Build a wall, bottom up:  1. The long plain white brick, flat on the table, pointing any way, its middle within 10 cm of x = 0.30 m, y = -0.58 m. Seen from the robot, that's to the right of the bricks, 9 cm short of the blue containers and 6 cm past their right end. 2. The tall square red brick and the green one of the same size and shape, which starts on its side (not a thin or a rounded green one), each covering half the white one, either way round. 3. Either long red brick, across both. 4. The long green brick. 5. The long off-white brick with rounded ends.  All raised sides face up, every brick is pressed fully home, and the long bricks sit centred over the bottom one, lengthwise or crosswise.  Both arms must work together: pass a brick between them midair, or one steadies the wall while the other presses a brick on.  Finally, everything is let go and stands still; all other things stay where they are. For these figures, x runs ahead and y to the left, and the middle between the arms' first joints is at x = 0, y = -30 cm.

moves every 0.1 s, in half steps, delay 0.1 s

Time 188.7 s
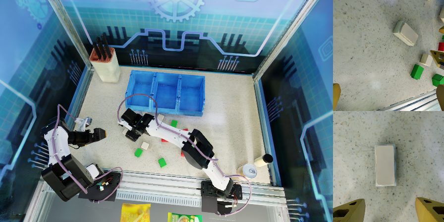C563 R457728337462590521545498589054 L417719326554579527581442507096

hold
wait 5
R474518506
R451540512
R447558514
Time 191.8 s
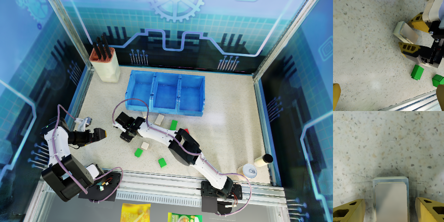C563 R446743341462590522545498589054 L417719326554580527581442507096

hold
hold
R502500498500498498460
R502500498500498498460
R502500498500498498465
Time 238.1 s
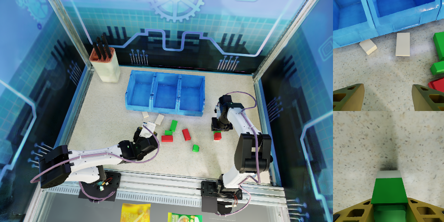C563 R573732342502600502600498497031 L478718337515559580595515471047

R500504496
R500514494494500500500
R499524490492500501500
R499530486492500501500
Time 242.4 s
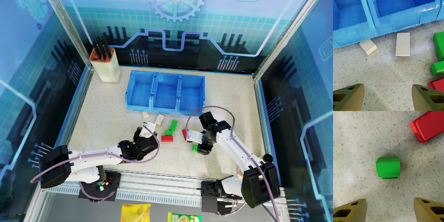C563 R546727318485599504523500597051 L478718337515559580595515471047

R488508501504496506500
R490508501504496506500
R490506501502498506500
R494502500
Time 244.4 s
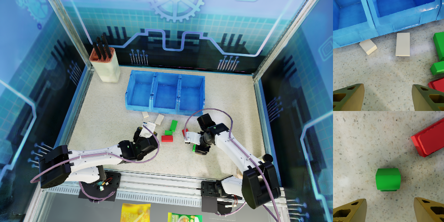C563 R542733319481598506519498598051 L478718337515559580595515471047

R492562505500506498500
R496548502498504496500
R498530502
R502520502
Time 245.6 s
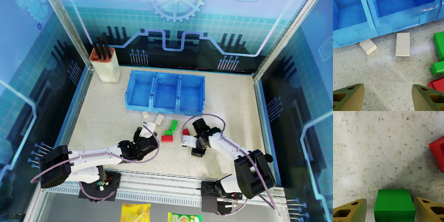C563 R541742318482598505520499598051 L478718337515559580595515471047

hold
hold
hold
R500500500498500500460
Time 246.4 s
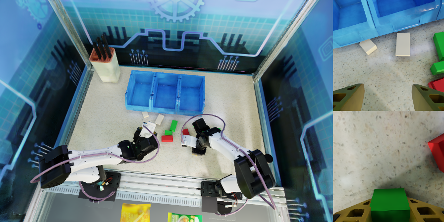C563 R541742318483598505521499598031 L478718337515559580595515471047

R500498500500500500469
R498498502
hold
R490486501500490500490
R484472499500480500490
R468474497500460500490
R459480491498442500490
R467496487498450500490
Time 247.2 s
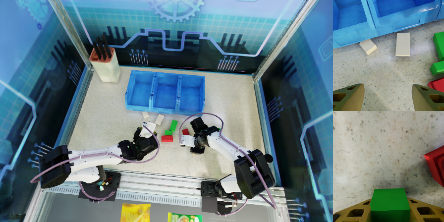C563 R536739320482598505508496600031 L478718337515559580595515471047

R481506488496466500490
R493510489496480500490
R497512490494488500490
R495508492496490502490
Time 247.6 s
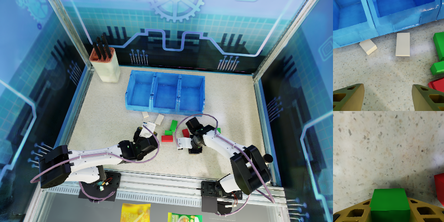C563 R535741318483599501496498600031 L478718337515559580595515471047

R496504494498492502490
R494500495498494504490
R494500495498494504490
R494500495498494504490
R494500495498494504490
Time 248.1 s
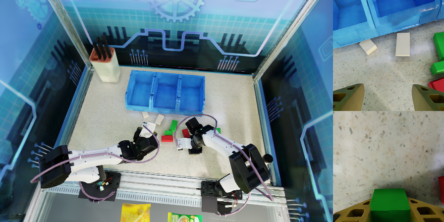C563 R535742318484599500495499600031 L478718337515559580595515471047

R496500494498494504490
R496500496
R498502496
hold
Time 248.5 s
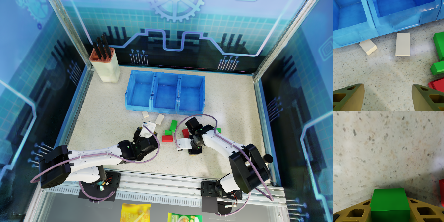C563 R534742318482598499492499600031 L478718337515559580595515471047

hold
hold
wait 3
R502500500500502498523
R502500500500502498523
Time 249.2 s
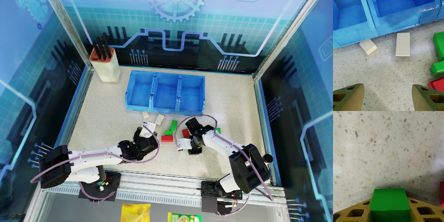C563 R534742318482598499492499600032 L478718337515559580595515471047

R502500500500502500521
hold
hold
hold
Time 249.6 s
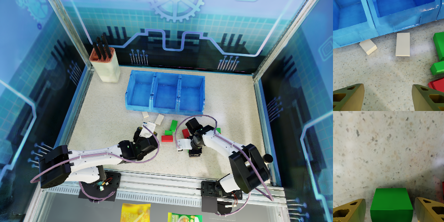C563 R534742317482598499492500600053 L478718337515559580595515471047

hold
R502466500500502498500
R504432496498504498500
R503410510496534494500
R500396526495562490500
R499426538495588488500
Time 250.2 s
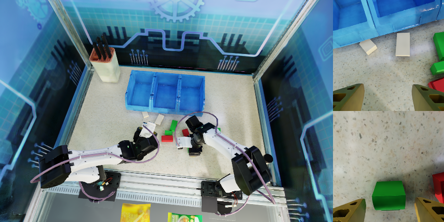C563 R533733320482598500503500600053 L478718337515559580595515471047

R501458540493600485500
R505486538489606483500
R505498542486608481500
R504496546488610481500
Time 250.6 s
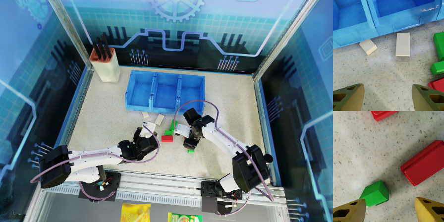C563 R532730327487599503548504587053 L478718337515559580595515471047

R502492548490610481500
R500490550492606481500
R500492548492602481500
R501494540495580482500
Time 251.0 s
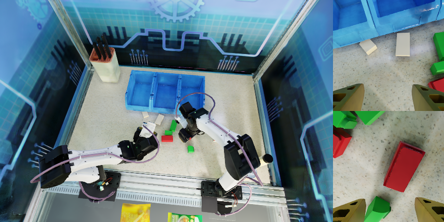C563 R530730335494600503585503553053 L478718337515559580595515471047

R503494532495560484500
R507492517497538488500
R511490509499522490500
R512490501499512490500
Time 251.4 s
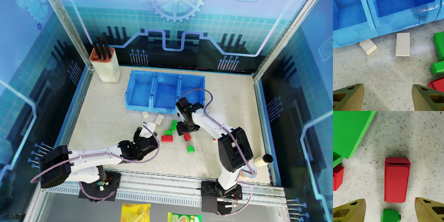C563 R528731339497600502595502532053 L478718337515559580595515471047

R512490501499508490500
R512490503499504490500
R512490503501504490500
R510492503501502492500
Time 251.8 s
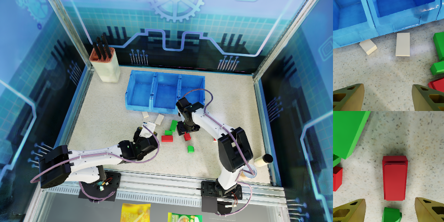C563 R529730339499600502596500529053 L478718337515559580595515471047

R508496499
R504498500
hold
hold
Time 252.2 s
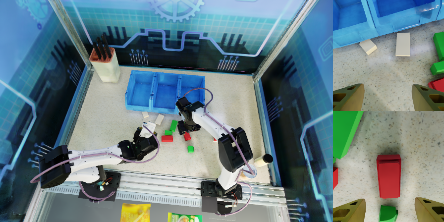C563 R530729339502600502596498528053 L478718337515559580595515471047

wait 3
R497526506502500504500
R493552511504500504500
R495568508504500504500
R498578502
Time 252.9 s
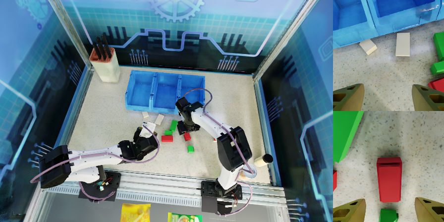C563 R530734339502600501596497529053 L478718337515559580595515471047

R500564500502500502500
R498550502
R496532504
R498522504
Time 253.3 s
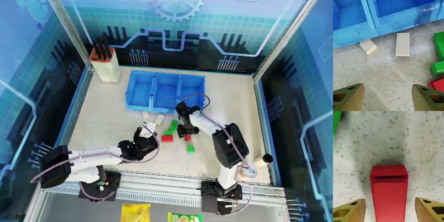C563 R531741338503600500596497529053 L478718337515559580595515471047

R498516504
R498514502
R500514500
R500514498
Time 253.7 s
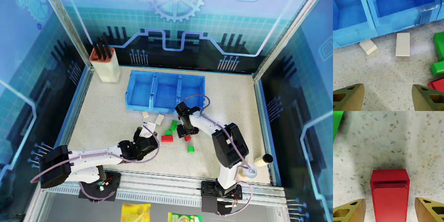C563 R530742339502600501596498529053 L478718337515559580595515471047

R500510498
R500506502
hold
hold
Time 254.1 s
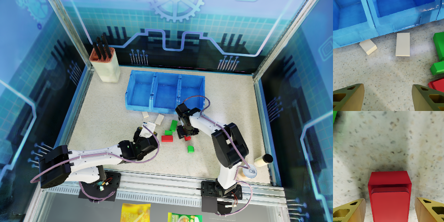C563 R530743339502600502596498529053 L478718337515559580595515471047

hold
hold
hold
R500498498498500500460
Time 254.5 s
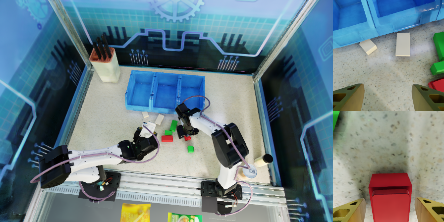C563 R530743339502600502596498529053 L478718337515559580595515471047

R500498498498500500460
R500500498498500500465
R500498498498500500470
R502498498498500500470
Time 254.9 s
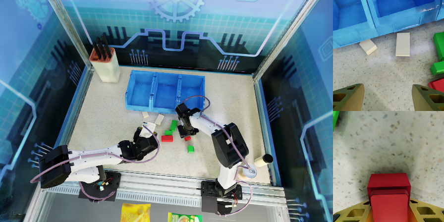C563 R530743339502600502596498529031 L478718337515559580595515471047

R500498498498500500470
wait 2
R502474498
R502448496
R539414491496508498490 L527520508484500499500
R575386488496518498490 L553536514470500498500
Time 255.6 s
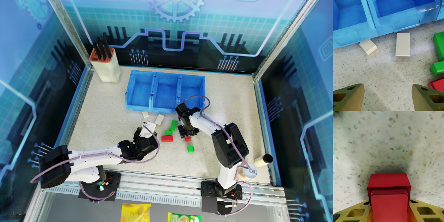C563 R531741338503600499596497529031 L478718337515559580595515471047

R617378488500528500490 L591558529452498500500
R644382492504534500490 L609574533440496501500
R648402496506534501490 L617580536436496501500
R642420496506530500490 L615582535434494499500
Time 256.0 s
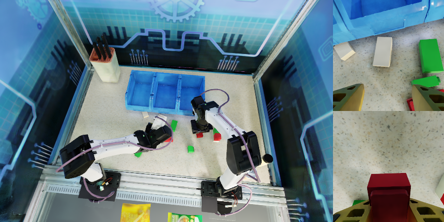C563 R552726338503600499600497507031 L496724347513573567596508472047

R608456499508518499490 L591568529446496500500
R577482504510506499490 L568556522458496501500
R546498502510498499490 L528544500470498504500
R530506498508494499490 L505536486478500506500
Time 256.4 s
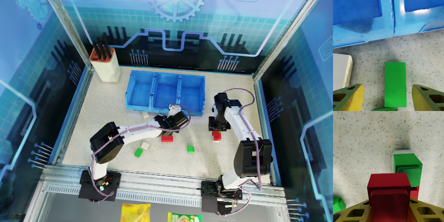C563 R567723338503600498600497496031 L511729355515582555596500474047

R524504500510496499490 L488534479483500507500
R523502506510498499490 L488532481485500507500
R517496511512498499490 L491530485486500505500
R511492511512496499490 L491528485486500505500
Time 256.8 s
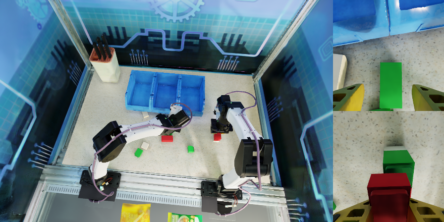C563 R570726336502600496600497496031 L511730354514585551596500474047

R507490509512496499490 L493526489488500505500
R507490509512498499490 L493522493492500505500
R507490509512498499490 L498512496
R507490509512498499490
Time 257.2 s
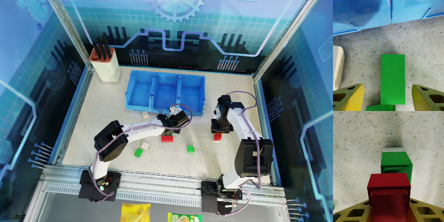C563 R571726336502600497600498497031 L510734352512587547596501473047

R505488508510498499490 L502496502
R503488508508498499490 L502496502
R502494504 L502496502
L502496502
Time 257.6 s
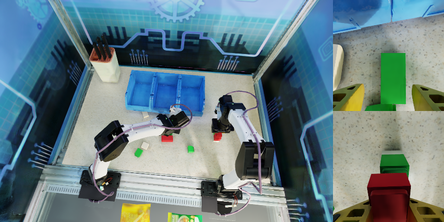C563 R571725337502600501600498498031 L510734352512588547596501474047

L502496502
L500496502
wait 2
R504504500500502500507 L511508513502500498506
R506506501 L520518526502500498506
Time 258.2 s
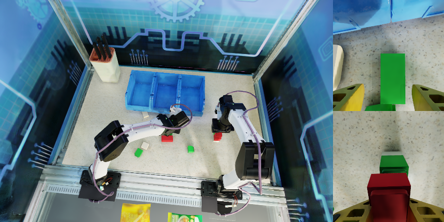C563 R571725337502600501600498498031 L510734352512587547596501474050

R508508499500504500500 L518528529
R508510499 L512536525500500500500
R504510500 L509524515
R502508500 L513510511
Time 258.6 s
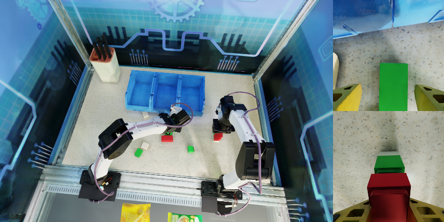C563 R572726337502600501600498496031 L511739355509588546597502476053

R500504502 L517498509503504494500
L517496507503504494500
L515496507503504494500
L515498507504504496500
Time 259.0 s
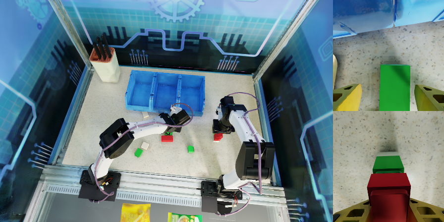C563 R572726337502600502600498496031 L511739356510588546597502476053

L512498505
L508500503
L504502502
hold
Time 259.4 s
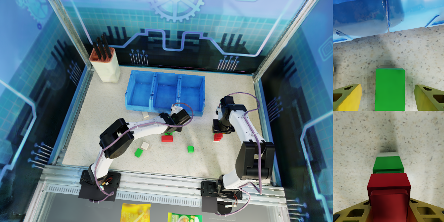C563 R572726337502600502600498496031 L513738357512587547597500474053

hold
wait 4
R500504498498500500500 L502506502
R500508498496500498500 L506512505
R500512498494500499500 L509520511500500498500
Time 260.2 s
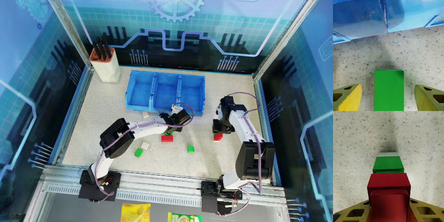C563 R572726337502600502600498496031 L513740357512587547597501474053

R500516496492500499500 L507524515
R500520498492500501500 L503524518
R500524498492500501500 L501524518
R500528496 L501516512
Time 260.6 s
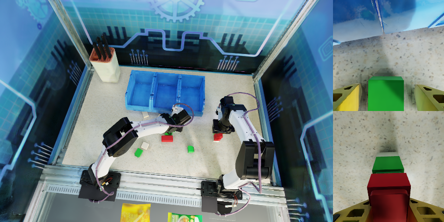C563 R573727337503600501600498496031 L514744359512587547597500474053

R499532492498500500500 L500510506
R499534486494500500500 L500504502
R498538478490500501500
R500530480488500499500 L496504500
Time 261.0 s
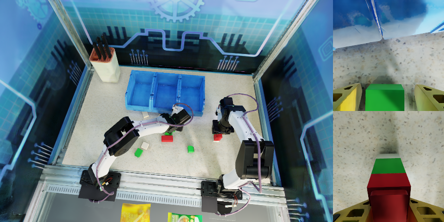C563 R572729337502600502600498496031 L515744360513587547596499474053

R500530478488500499500 L494504500
R501514488492500499500 L494504499
R500498498498500500500 L494504499
L496504496
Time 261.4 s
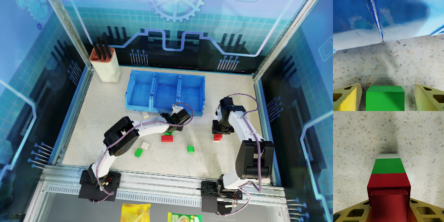C563 R572729337502600502600498496031 L514744360513587547597499474053

L496504496
L496504496
L496504496
L496504498
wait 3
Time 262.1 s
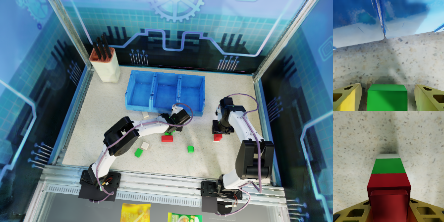C563 R572729337502600502600498496031 L514745360513587547597500474053

R500500500500500500537 L500498500500500502460
R500500500500500500537 L500500500500500502460
R500500500500500500521 L500498500500500502466
L500498500500500502469
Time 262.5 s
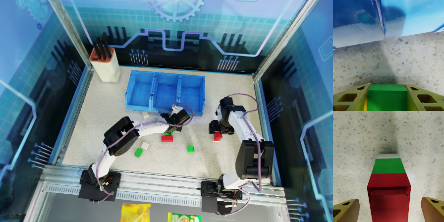C563 R572729337502600502600498496067 L514745360513587547597500474031

L500498500500500502470
L500500500500500502470
R498466496498500500500
R495430492496500502500
R467388491505504536500 L500480500
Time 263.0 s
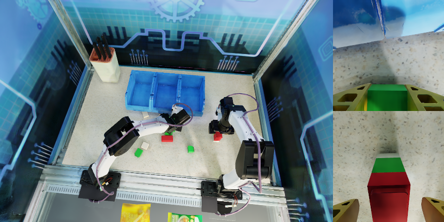C563 R572726338502600501600498496067 L514745360513587547597500474031

R439362485514506569500 L500460500
R424356480522510593500 L500440500
R414354483529510604500 L500426498500498498490
R409358490533508608500 L518398499498494474490
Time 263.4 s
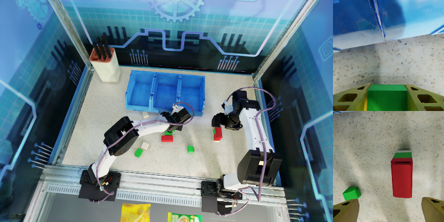C563 R569707338472595514595530490067 L514742360511588546597502474031

R409356495535508611500 L536372499498490450490
R414350503539510611500 L556346497495486416490
R420340509543512611500 L568332502495480390490
R426344508543512607500 L568338500492480378490
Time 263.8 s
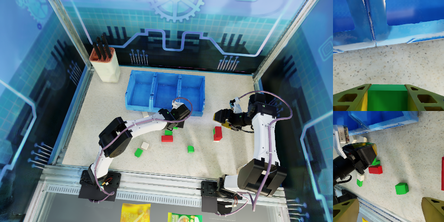C563 R561690339434568532569572492067 L518729359530585544595478479031

R432354506539512603500 L574346498489484372490
R430400504529506578500 L578342492489494370490
R428436504521500554500 L579328489489500368490
R446456506517496533500 L577308486491512366490
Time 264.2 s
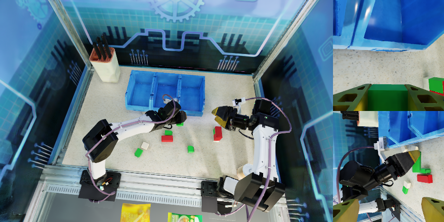C563 R553679338419536546538592496067 L524719358562566542575434492031

R464464507514494521500 L573290482493520364490
R485466509513496515500 L566282474493532366490
R486474501511494511500 L557276467495540368490
R486478495509492511500 L553288463498550378490
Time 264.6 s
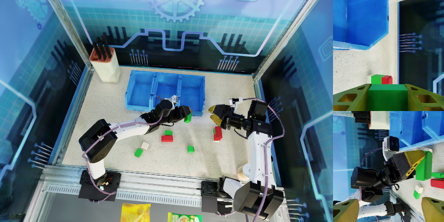C563 R550677340417531547533594497067 L534699358590525534528404497031

R485480491509492509500 L545318460501556388490
R485484491509492507500 L538364471501548414490
R489486493508494503500 L528378478506538431490
R494492497506496501500 L508386477512526449490
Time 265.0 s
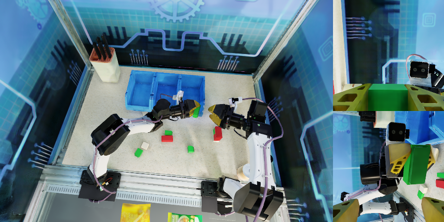C563 R548675339415526546529596501067 L544689357598491517490401504031

L494400476515518463490
L488422477514512473490
L489438483512510479490
L489446485510508481490
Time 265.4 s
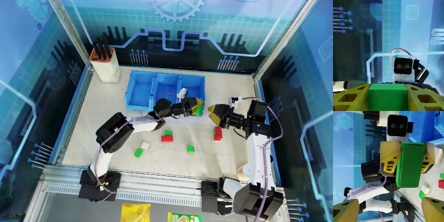C563 R548674339414525545529596503067 L545683356597481513481402503031

L489448487511506483490
L489456489511504485490
L491464491509502489490
L493472493507502491490
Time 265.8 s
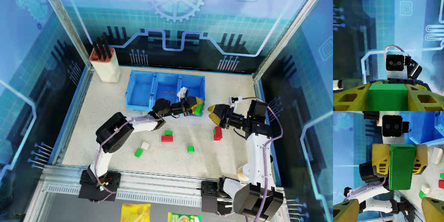C563 R548674339414525545529596503067 L544679355597476510476403501031

L496480496506500496490
L498486498
L498492500
L498494500
